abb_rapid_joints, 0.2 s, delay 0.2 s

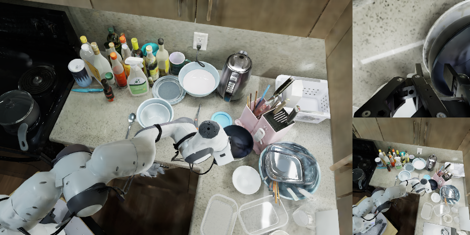R joints -19 52 -6 -70 2 141 54, 763 -348 100, 26 -19 -95, 94 26 21, 36. Camera 325 -451 1223, 34 31 -89, 66 -75 -1
MoveAbsJ [-19.1,51.8,-6.5,-70.2,2.2,141.1,53.9], vmax, fine, tool0;
g_MoveTo 36.0;

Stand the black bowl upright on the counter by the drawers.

MoveAbsJ [-19.0,57.2,-7.0,-64.7,1.9,142.1,55.0], vmax, fine, tool0;
g_MoveTo 36.5;
